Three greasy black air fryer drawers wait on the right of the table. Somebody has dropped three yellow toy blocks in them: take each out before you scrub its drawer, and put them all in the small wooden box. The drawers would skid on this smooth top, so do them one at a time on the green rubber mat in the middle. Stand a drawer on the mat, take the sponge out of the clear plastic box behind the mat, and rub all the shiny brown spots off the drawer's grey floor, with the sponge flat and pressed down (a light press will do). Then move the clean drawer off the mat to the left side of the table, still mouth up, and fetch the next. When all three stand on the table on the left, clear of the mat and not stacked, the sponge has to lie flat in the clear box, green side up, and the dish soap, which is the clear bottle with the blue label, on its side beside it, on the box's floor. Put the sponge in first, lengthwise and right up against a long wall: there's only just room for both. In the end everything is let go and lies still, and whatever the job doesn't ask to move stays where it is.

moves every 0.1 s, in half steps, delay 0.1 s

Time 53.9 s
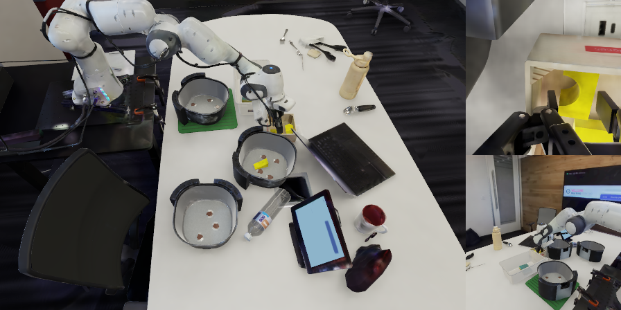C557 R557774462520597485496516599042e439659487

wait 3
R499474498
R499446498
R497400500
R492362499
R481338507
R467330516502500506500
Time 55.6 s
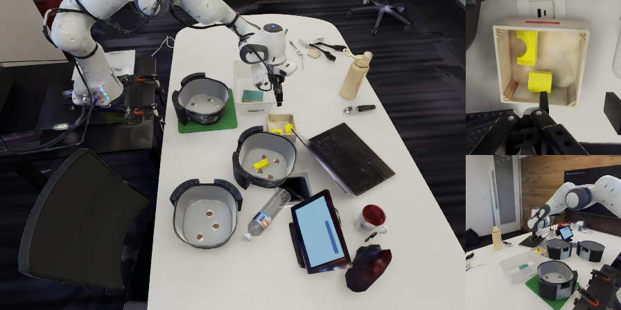C557 R553741482517598489497512599057e436625496

R423486577507508512506
R433486564506506511500
R433486570507506510508
R429486572509508511508
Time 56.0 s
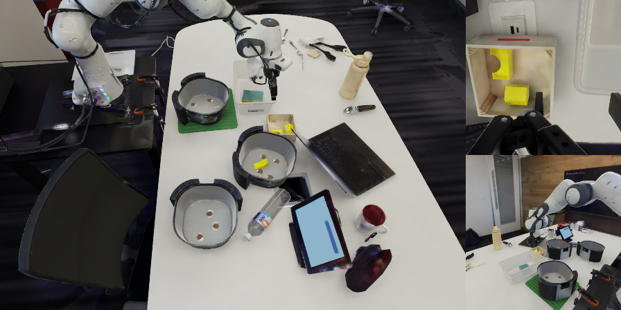C557 R548741492513599491498509600065e435621500

R425486580510508513506
R433484564507508512500
R434486569509508511507
R432488573509508511507
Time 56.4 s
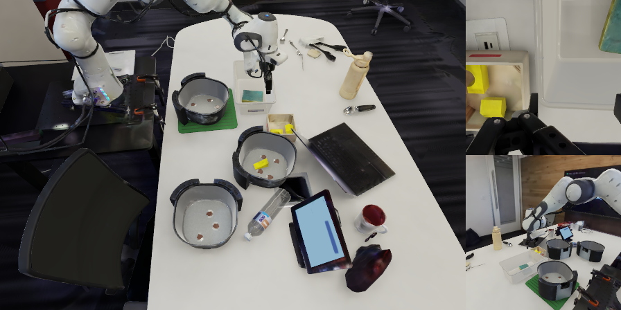C557 R542741503509599494500507600072e433618503

R427492582509510511508
R434492566507508510500
R436506564507508510507
R436520562509508511507
